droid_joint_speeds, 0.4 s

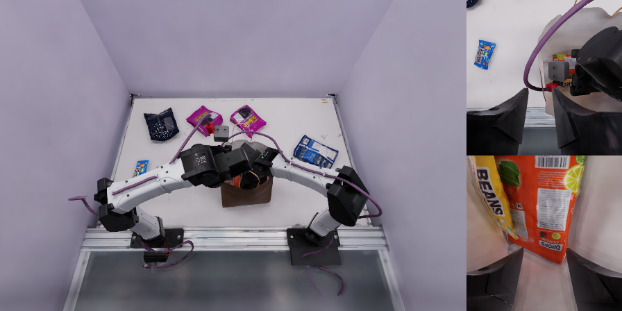R joints 51 91 64 -50 2 -41, 215 -88 99, 18 16 -97, 98 1 19, 65. L joints -72 88 100 -85 -42 -63, 178 59 292, 71 0 -71, -2 -100 -2, 38. Camera -163 14 969, 49 -1 -87, -1 -100 1

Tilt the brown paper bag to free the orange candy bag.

[0.00, 0.00, 0.00, 0.00, 0.00, 0.00, 0.28, 0.05, 0.04, -0.19, 0.11, 0.00, -0.16, 0.58]
